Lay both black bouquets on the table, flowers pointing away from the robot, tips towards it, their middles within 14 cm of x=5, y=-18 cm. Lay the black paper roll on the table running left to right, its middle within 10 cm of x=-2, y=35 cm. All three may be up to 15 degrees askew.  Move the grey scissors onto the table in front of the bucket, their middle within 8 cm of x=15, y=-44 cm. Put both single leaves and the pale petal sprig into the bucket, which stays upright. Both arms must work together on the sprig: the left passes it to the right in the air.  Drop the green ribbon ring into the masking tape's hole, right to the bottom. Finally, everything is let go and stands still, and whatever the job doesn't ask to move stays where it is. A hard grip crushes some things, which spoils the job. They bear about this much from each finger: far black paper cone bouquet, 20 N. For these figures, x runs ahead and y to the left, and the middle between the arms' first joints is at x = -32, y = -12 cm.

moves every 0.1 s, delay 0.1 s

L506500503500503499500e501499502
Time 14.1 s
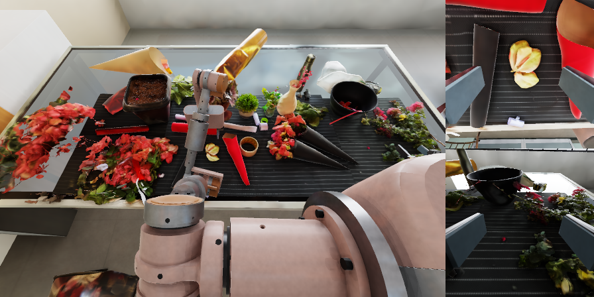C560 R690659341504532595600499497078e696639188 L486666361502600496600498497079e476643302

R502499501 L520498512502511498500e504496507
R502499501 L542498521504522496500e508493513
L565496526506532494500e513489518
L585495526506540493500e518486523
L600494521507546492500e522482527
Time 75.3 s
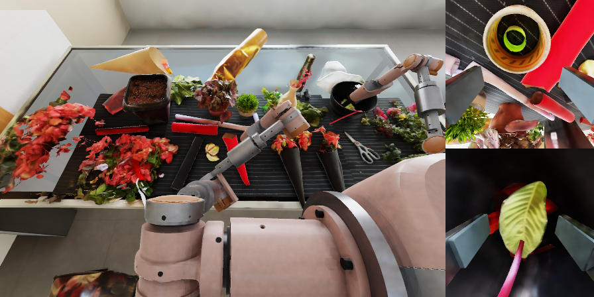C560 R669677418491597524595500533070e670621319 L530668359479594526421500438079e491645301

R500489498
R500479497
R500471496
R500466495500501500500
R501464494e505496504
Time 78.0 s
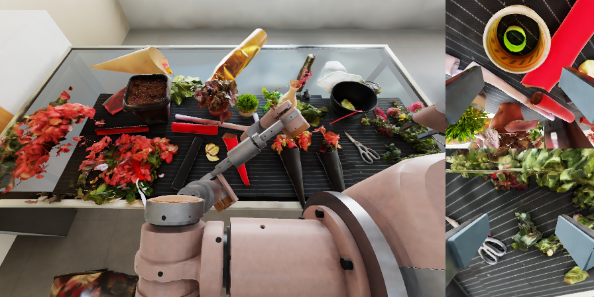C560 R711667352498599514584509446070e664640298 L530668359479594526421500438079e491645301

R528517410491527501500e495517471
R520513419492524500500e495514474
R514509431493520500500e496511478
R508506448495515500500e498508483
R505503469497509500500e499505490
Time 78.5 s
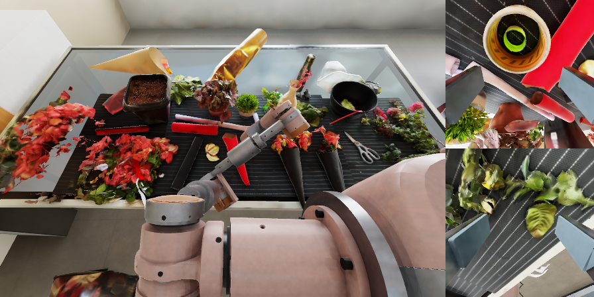C560 R720673315500600501556501417070e661647286 L530668359479594526421500438079e491645301

R502501487498504500500e499502496
R500500496
hold
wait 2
R500505498
R500509497
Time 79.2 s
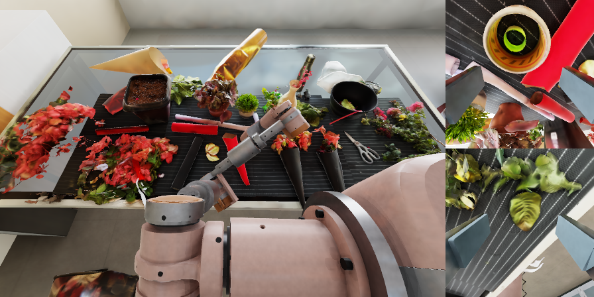C560 R720674311500600500553500415070e661649282 L530668359479594526421500438079e491645301

R499518495e504512475
R498524493e505515467
R500528493
R500528496
R499522498e504508476
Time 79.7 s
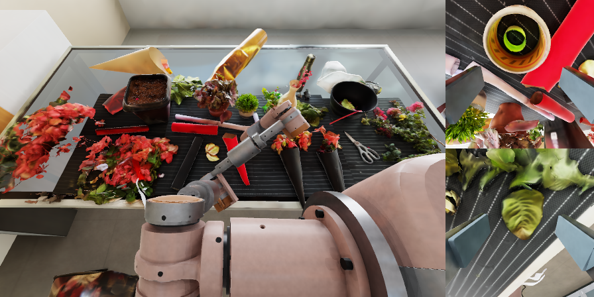C560 R720685310500600500553500415070e661652273 L530668359479594526421500438079e491645301

R499517499e511510474
R501511498
R501507498
R500503499501499500495e508504489
R500501500501500500495e508504491
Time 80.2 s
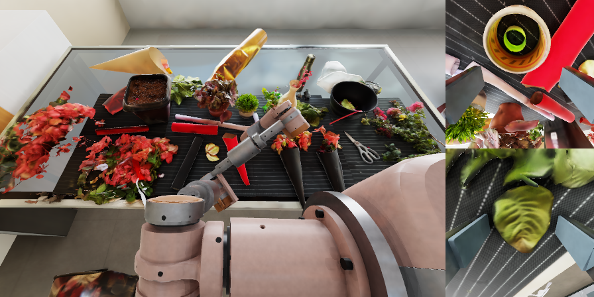C560 R719690310500600501553501415067e662655266 L530668359479594526421500438079e491645301

R501500499500499500493
R501500499500500500493
R500500500500500500493
R500500500500500500493
R500500500500500500493
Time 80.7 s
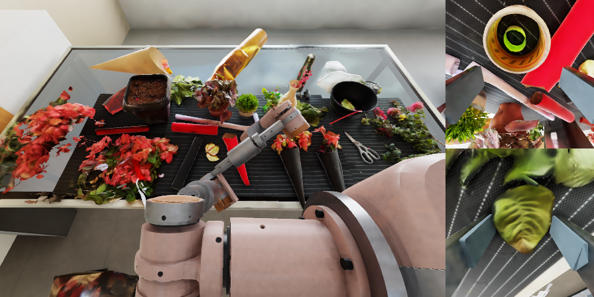C560 R719690309500600501553501416056e664655264 L530668359479594526421500438079e491645301

R500500500500500500493
R500500500500500500493
R500500500500500500495
R500500500500500500495
R500493500500500500506
